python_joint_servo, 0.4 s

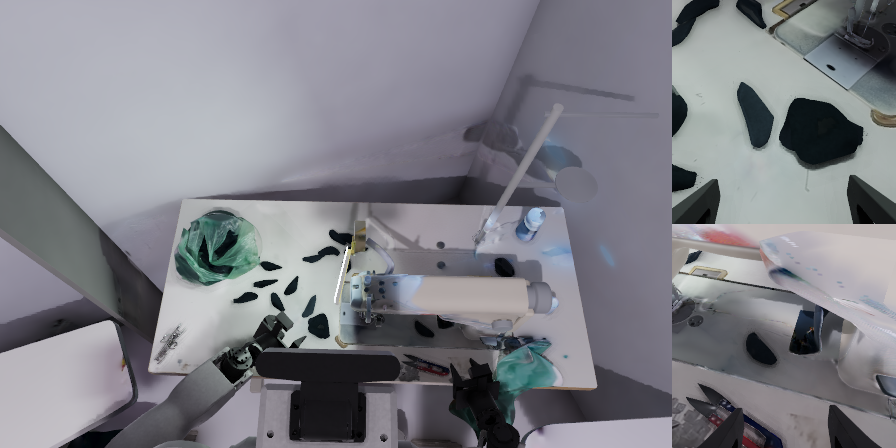R joints 51 3 -24 133 -1 -17 37, 277 -311 129, 85 23 -47, 26 -97 -1, 47. L joints -18 48 -29 -121 27 25 2, 376 115 58, 57 -56 -60, -71 -71 -1, 72. Camera 26 -19 1409, 44 2 -90, 3 -100 -1
right.servo_j([0.894, 0.047, -0.426, 2.326, -0.018, -0.300, 0.638])
right.gripper.move(0.047)
left.servo_j([-0.316, 0.845, -0.508, -2.110, 0.464, 0.430, 0.041])
left.gripper.move(0.072)

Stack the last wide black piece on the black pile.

left.servo_j([-0.418, 0.978, -0.435, -2.081, 0.490, 0.255, 0.109])
